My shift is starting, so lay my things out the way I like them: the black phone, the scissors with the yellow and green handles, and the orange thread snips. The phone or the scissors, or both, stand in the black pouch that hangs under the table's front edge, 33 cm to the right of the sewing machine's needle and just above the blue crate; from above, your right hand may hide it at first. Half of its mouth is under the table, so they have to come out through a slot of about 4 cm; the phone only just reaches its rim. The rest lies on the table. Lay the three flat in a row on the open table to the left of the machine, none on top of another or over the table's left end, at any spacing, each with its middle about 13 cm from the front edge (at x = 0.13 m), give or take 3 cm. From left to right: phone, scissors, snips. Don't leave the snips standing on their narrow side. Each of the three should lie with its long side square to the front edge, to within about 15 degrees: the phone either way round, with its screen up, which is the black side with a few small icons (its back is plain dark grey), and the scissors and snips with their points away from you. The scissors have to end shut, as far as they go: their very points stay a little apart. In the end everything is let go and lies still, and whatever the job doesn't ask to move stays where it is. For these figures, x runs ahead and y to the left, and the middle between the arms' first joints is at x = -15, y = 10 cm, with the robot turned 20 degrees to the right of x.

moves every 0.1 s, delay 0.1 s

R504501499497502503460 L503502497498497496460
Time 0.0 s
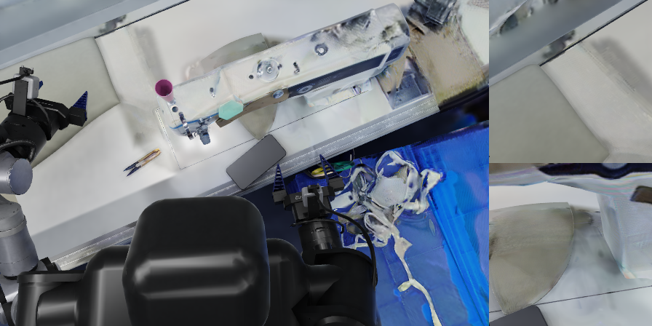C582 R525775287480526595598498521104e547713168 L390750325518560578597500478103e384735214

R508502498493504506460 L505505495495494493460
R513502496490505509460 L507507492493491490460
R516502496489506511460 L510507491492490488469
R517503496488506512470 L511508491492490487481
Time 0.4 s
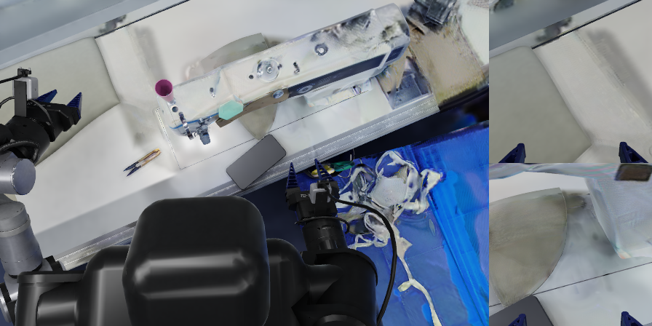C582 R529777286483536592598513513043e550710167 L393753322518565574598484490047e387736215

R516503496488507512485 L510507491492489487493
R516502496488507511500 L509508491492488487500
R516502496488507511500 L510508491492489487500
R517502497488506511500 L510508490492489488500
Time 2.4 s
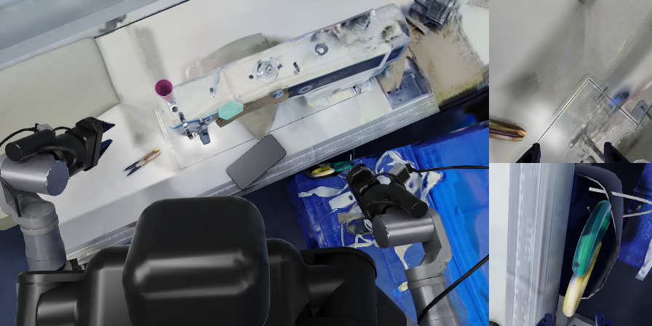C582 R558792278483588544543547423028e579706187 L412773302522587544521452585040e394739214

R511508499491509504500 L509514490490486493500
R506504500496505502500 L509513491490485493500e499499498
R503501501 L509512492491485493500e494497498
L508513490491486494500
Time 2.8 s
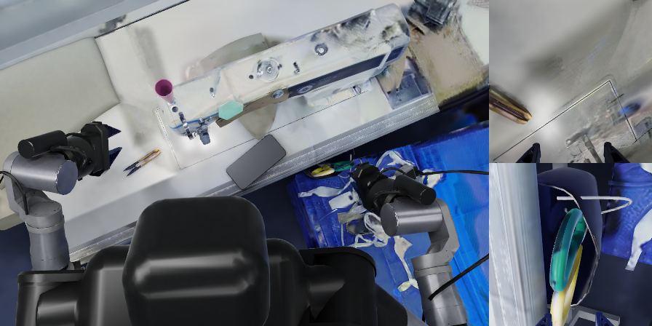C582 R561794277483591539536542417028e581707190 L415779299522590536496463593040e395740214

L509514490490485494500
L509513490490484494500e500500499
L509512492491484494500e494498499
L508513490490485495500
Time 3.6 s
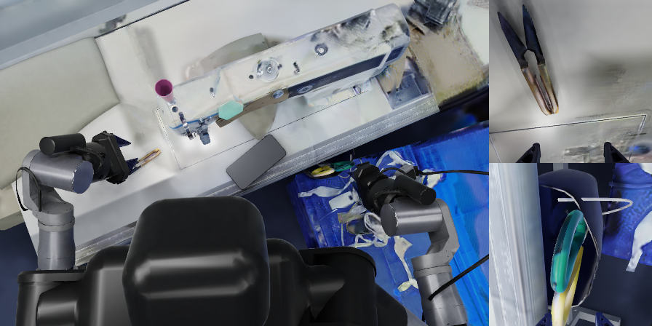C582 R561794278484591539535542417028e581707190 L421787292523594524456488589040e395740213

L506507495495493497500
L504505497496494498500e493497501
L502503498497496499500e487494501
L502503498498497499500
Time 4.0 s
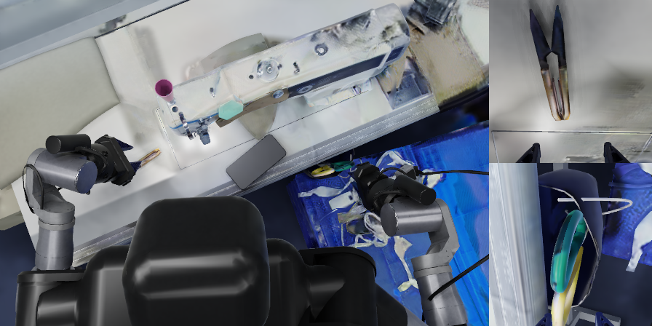C582 R561794277484591539535542417028e581707190 L422789291524595520448495585040e393739213

L503504497497496498500
L503505496497495498500
L503504497497495499500e493497500
L501502499498497499500e491496501
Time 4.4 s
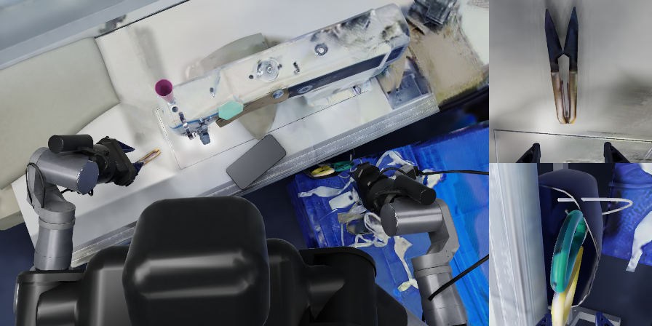C582 R561794277484591539535542417028e581707190 L423791290525595518442500581040e392738213

hold
hold
hold
hold
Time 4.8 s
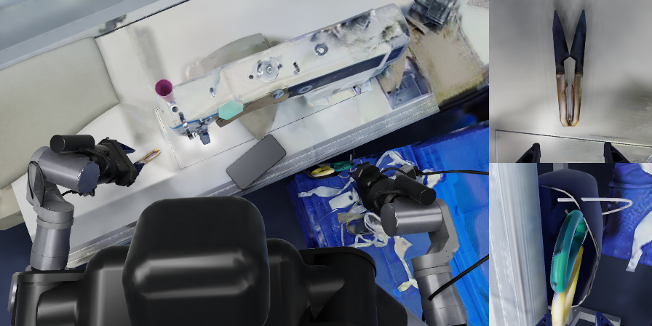C582 R561794277485591538535541416028e580709192 L423791290525595518442500581040e390738213

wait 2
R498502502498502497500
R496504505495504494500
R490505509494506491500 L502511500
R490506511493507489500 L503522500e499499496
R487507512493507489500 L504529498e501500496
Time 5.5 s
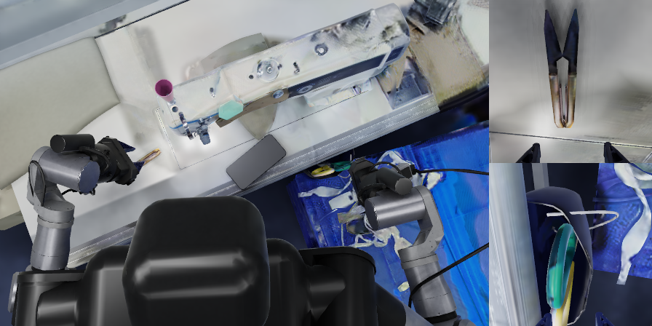C582 R560797279500595531531530410028e578715197 L424795291526595519442500581040e391738213

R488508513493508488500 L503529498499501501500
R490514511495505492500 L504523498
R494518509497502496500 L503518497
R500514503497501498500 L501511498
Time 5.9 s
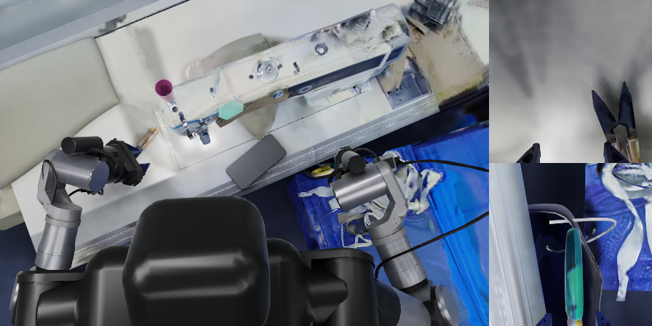C582 R557802284514596524527520406028e574724207 L425804291525595518442499582040e391738213

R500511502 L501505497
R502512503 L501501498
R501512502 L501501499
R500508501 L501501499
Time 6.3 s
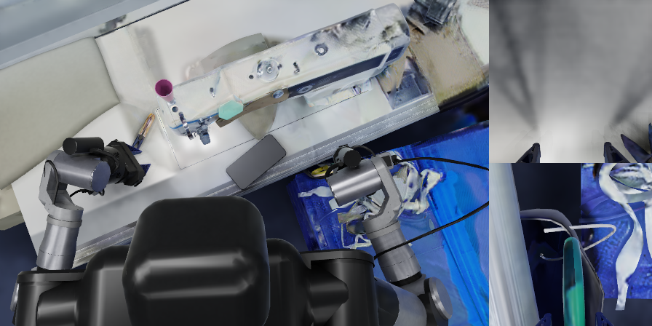C582 R558806285515596523526518405028e572726210 L425805291525595518442500582040e392738213

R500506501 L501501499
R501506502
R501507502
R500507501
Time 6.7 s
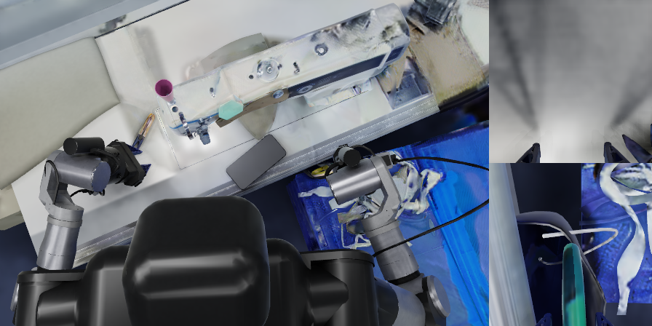C582 R558808286515596523526518405028e571727210 L425805291525595518442500582040e392738213

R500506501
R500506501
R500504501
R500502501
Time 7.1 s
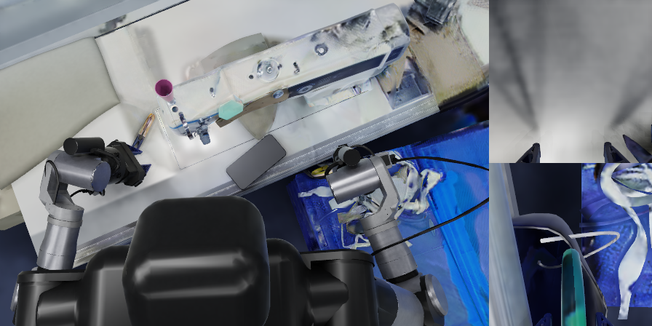C582 R559811286515596522526518405028e571728211 L425805291525595518442500582040e392738213

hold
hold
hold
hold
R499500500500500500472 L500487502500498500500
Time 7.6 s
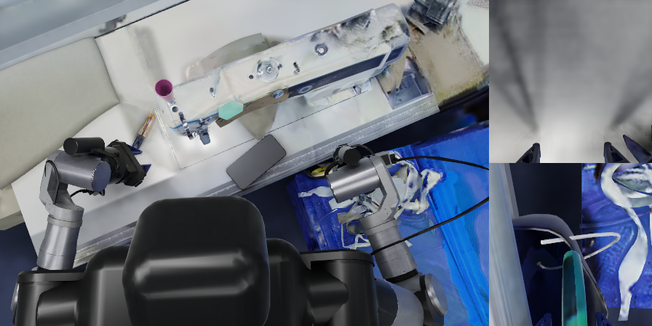C582 R559811286515596523527518405028e571728211 L425805291525595518442500582040e392738213

R499500499500500500472 L500474504500496500500
R499500499500500500485 L499476517502490500500
R500500499500500500491 L498487526502483500500
R500500499500500500491 L499494529501481500500
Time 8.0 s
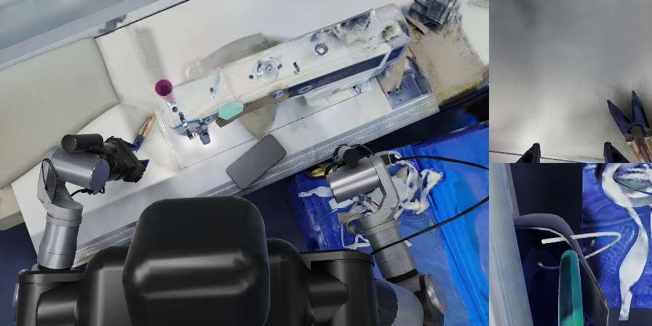C582 R558811286515596523527518405010e571728211 L425798295522595521431500572040e394739216

R500500499500500500491 L499495529500481500500
L499496529500481499500
L499496527501482499500e505500519
L498498517500488500500e496498513
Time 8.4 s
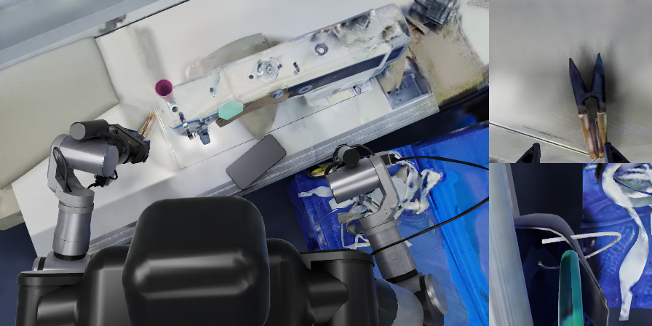C582 R558810286515596523527518405009e571728211 L424797306516595527414501550040e399741221

L499505510500495501500
L500511508500496500500
L501512507500496500500
L501510506500497500500e495498504
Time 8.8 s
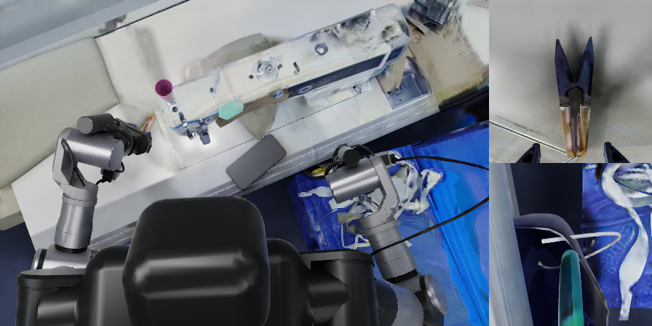C582 R558810286515596523527518405009e571728211 L424800310513595528410500544040e399741224

L501505504e491497503
L499504502
L500504502
L500506501
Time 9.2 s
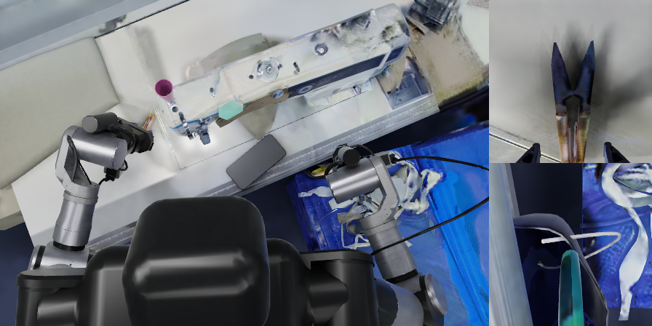C582 R559810286515596523527518405009e571728211 L424802311513595528410500543040e398740225

L501505501
L501505501e493498501
L500505501e492497501
L499503501
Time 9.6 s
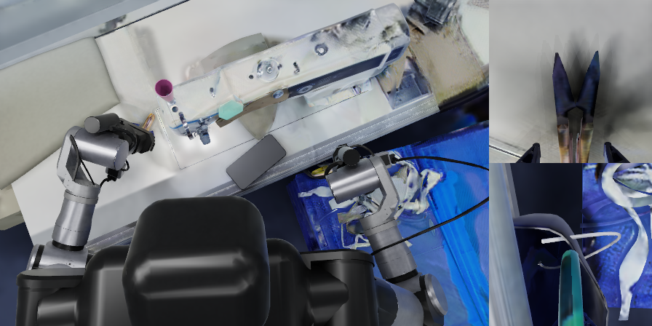C582 R559810286515596523527518405009e571728211 L424805311513595528410500543040e397740225

hold
hold
hold
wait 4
L500500500500500500460
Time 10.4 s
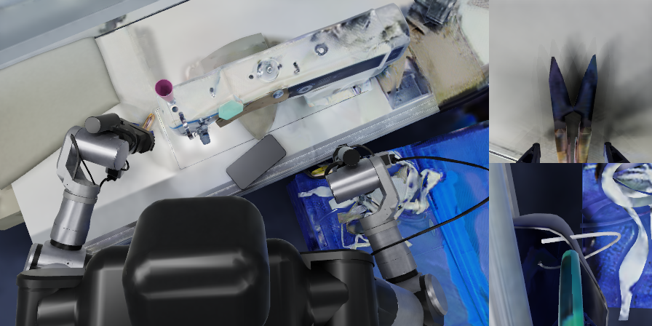C582 R559810286515596523527518405009e571728211 L424805311513595528410500543033e396739226

L500500500500500500460
L500500500500500500474
L500500500500500500488
L500500500500500500488
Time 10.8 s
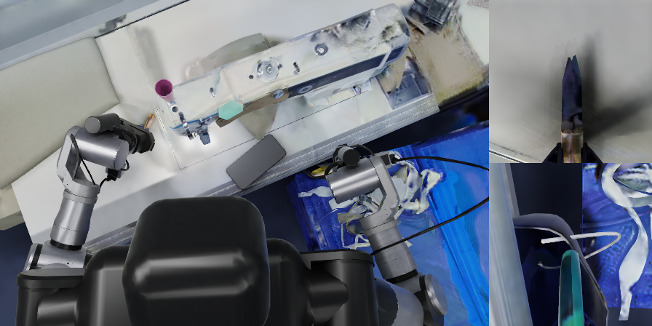C582 R559810286515596523527518405009e571728211 L424805311513595528410500543012e396739226

L500500500500500500488
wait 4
R501491499 L500490498500503501490
R501483497 L501480497500506501490
R503477497 L502482495500513502490
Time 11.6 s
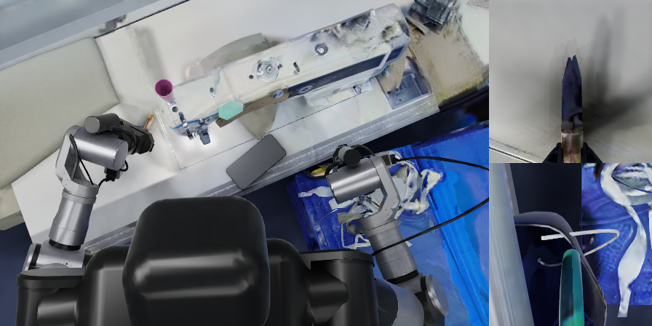C582 R558808285514597522527518405010e572727210 L424802310514595527412500547012e395739226

R505476498 L501491492499517504490
R506474500501500500491 L501496490498519505490
R505474500501499502491 L503496491498519504490
R506472501501497503491 L502496491498519504490
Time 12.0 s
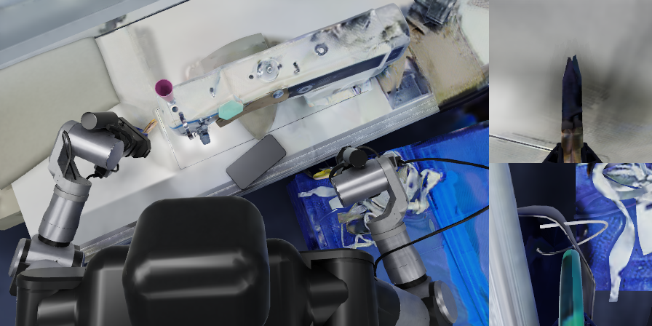C582 R558798282512597521527517405009e575723208 L425799306515597521427497568012e390736229

R505471500501497504491 L502497490498519504490
R505469501501496505491 L502497490498519504490
R505469500500495506491 L502497490498520503490
R507468501500495507491 L502496490498520502490
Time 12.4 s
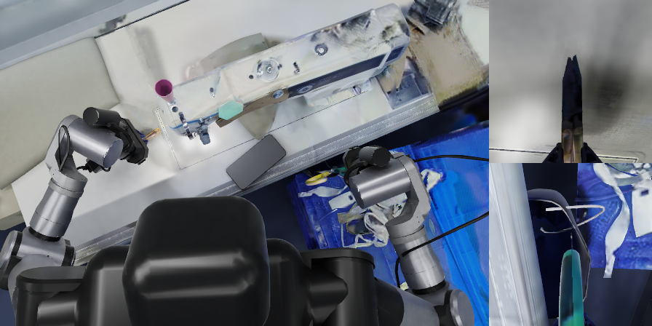C582 R559786280499598519532518407009e581717207 L426798301515598512453496588012e386733233

R507468500500495508491 L501497490498519503490
R507468501500495508491 L502497490499519502490
R507469500500495508491 L502497490498520502490
R506471499500495507491 L501497490498519502490
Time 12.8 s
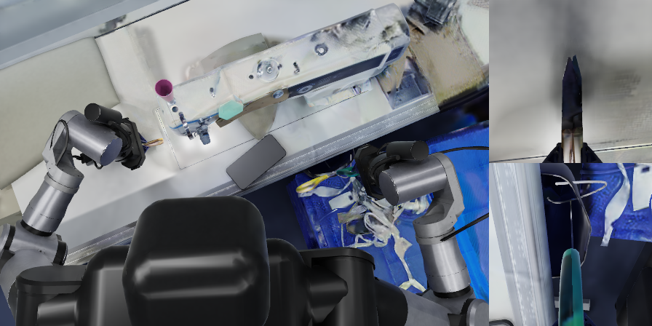C582 R559775279486598517536521409009e585711206 L427797297515599506476497597012e383731235

R506472499499495507491e513479502 L502498490498519501490
R506483503500498504491e511482502 L502499489498520501490
R507495505 L501499490498520501490
R502499503 L501499490498519500490e491489510
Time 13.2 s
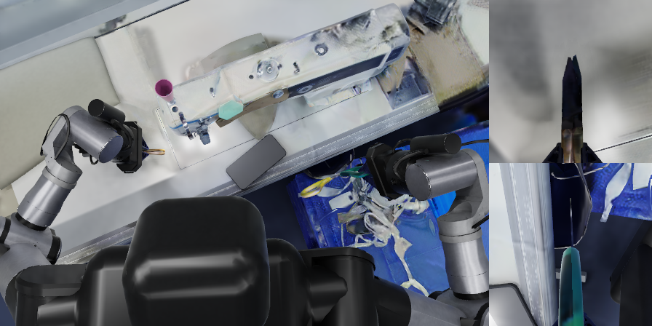C582 R561768278479597514539522410009e589706207 L428796293514599499505500600012e381728239

R501499503 L501499489498519500490e490488510
R502499504 L501500490498520500490
R502499504e504493500 L502501490498519499490
R502499503e504493500 L501501490498519499490
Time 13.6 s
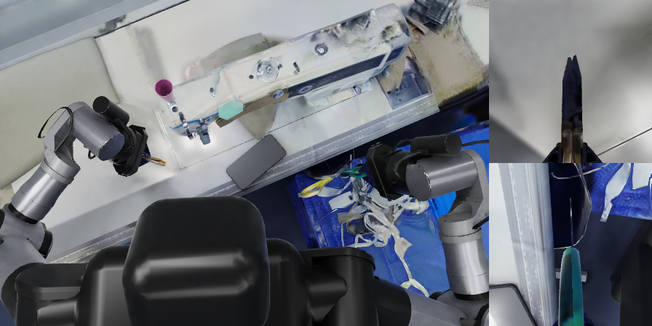C582 R561768279479597515538523411009e589705206 L429796289514599493533502594012e378724242

L501501489498519499490
L502500489498519498490e495490510
L502501489498519498490e495489510
L501501490498520498490
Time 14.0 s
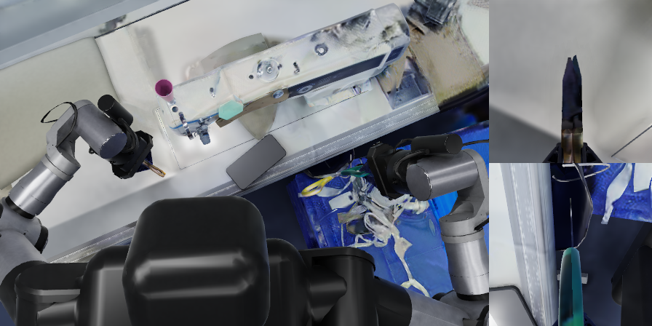C582 R561768278479597515538522410009e589704207 L429796284514598486558504582012e378722245

L502501489498520497490
L501501490498519497490
L501501489498518497490
L502501490498518497490
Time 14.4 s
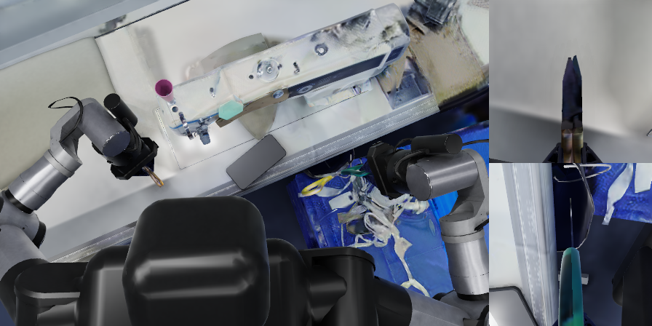C582 R561768278479597515539522410009e590704207 L430796280514597479579502562012e378720248

L502502489497519496490e501493510
L502507491498516497490e502494509
L499512495499511499490
L500511496499508499490
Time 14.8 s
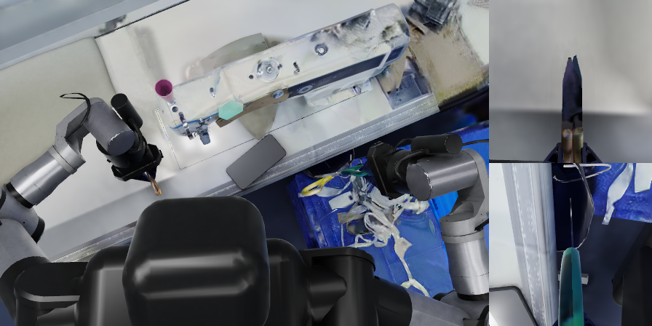C582 R561768278479597515539522410009e590704207 L431799276512596473590500543012e378719251

L501509498500504499490
L501508500
L501507499
L501507499
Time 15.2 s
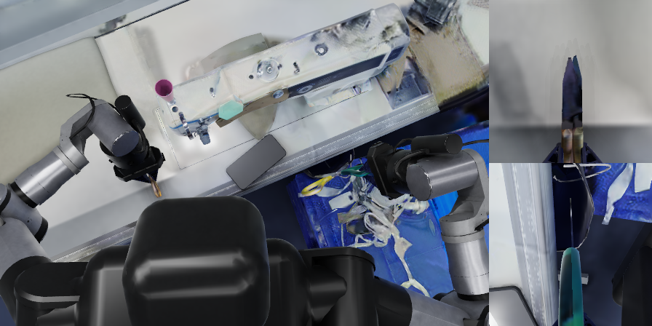C582 R561768278479597515538522410009e590704207 L431802276512595473592499540012e380719251

L500507499
L500507499
L500506499e501499503
L501503499e500498503
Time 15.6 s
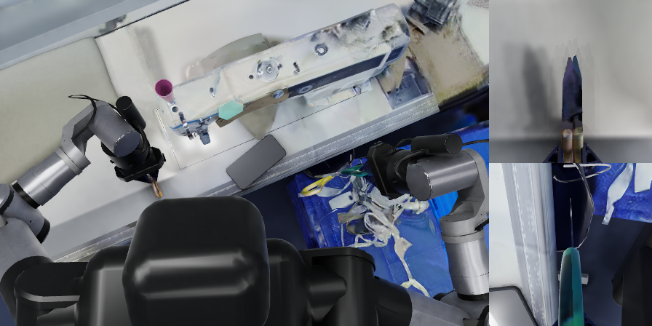C582 R561768278479597515538522410009e590704207 L431805275513595473592499540012e380720251

hold
hold
hold
hold
R495498499497503502491 L500500500500500500540
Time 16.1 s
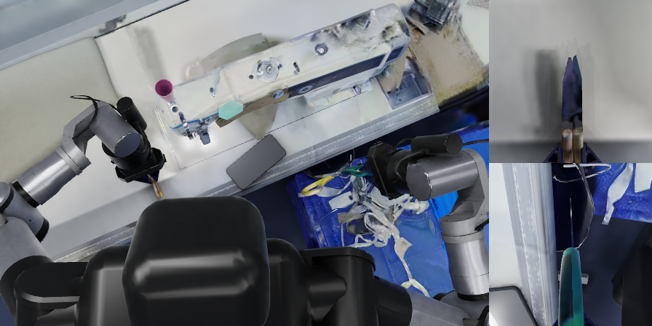C582 R561768278479597515538522410009e590704207 L431805275512595473592500540012e380720252

R490497498495506504491 L500500500500500500540
R485495498492509507491 L500500500500500500533
R483494497490511509491 L500500500500500500513
R483493498490512509491e505494511 L498487504
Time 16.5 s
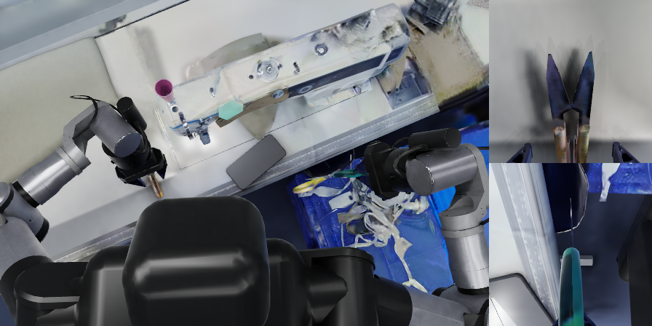C582 R554766277470595506522513403009e591703210 L431804275512595472592500540052e379718252

R482493498490512509491e506492509 L497473508
R483494497490512508491 L498468509501492497500
R482494497490512509491 L500469504501485495500
R481494497490512509491 L499477498501483495500
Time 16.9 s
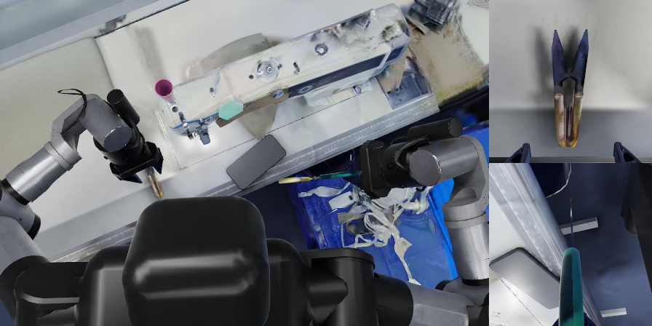C582 R548763275460592499505502400009e592702213 L430793277518595474587497550052e375715250

R480494497490512509491e502498504 L501483497502484494500
R479494497490512509491e502497503 L501487495501483494500
R480496496489512508491 L501487495501483494500
R476497496489512508491 L502486495501483494500
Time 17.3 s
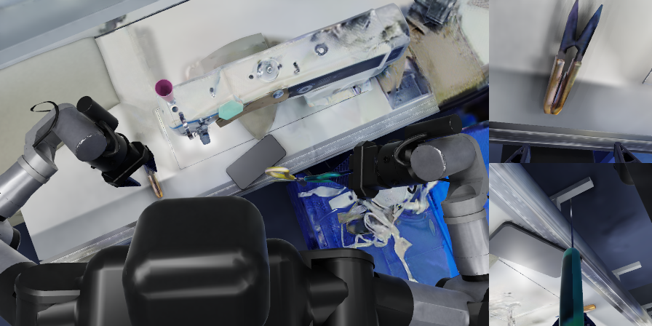C582 R539761274448585494488485402009e591703214 L431787276531593482571489569052e367712241

R473496497489512508491 L501486494501483494500
R470497497489512508491 L502486494501483494500
R468498497489512508492 L502487494500483493500
R465500496488511507491 L503488494499484493500
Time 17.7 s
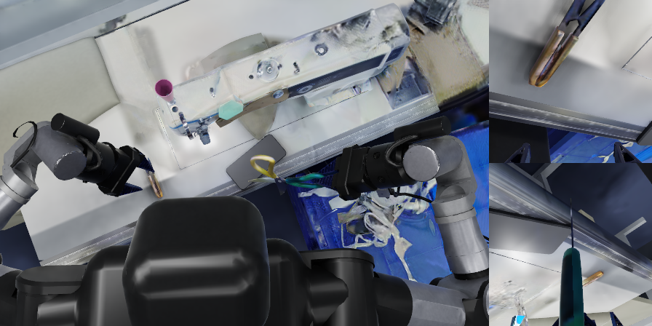C582 R526760272437577490471464411009e589707215 L432781274544589494548483586052e361709229

R463502495488510506492 L502489495499485494500
R474501497493506504491 L502492496499490496500
R474502497494504502492 L502493496499492496500
R468505498492506502492 L503492497499490495500
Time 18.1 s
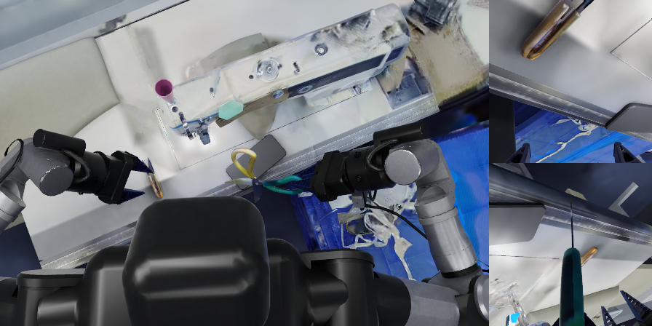C582 R516761271433573488464453419009e587711216 L433777273550586499534481592052e358707222

R463505496491506503491 L503492496499489494500
R463505496491506502492 L503493495499489494500
R462505496491506502491 L503493495498490495500
R462505496491506503491 L503492495498490494500
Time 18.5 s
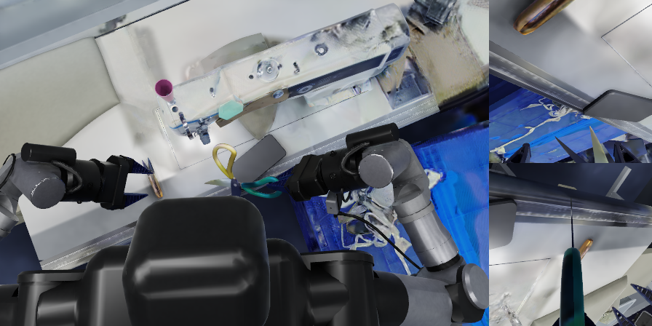C582 R501764269429569485457441431009e584716219 L435774271557582505518481597052e357705215

R477502498495503502492e495507507 L502495498499494496500
R476502498495503502491e494507508 L501496497498493497500
R469505497492505502492 L503493497498491495500
R461505495491506503492 L504493495498490494500
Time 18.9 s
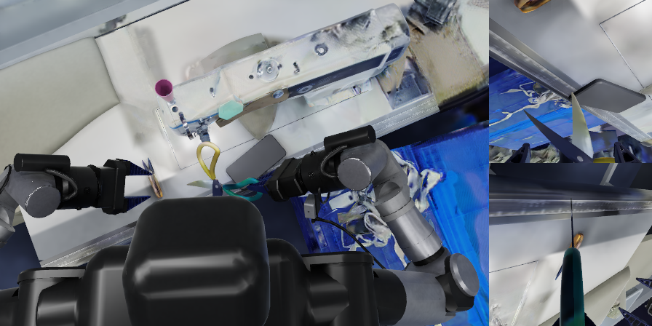C582 R490766268427566483454433441009e580720222 L436772270562578510505483598052e357704209

R476503498495503502492 L502496497499494496500
R476502498495503502492 L503495497499494496500e504503485
R470505498492506501492 L504494497499491495500
R462504496491506502492 L504493496498490494500
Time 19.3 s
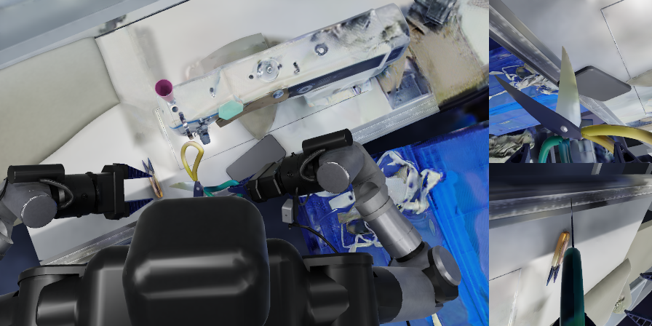C582 R477768267424562482451426454009e574726224 L438769269566573517491485599052e358704202

R476502498495503502492 L502496497499494496500
R476503498495504502492 L501496498499495497500
R473505498493505502491 L502496498499495497500
R470503496492504503491 L502496498499495497500
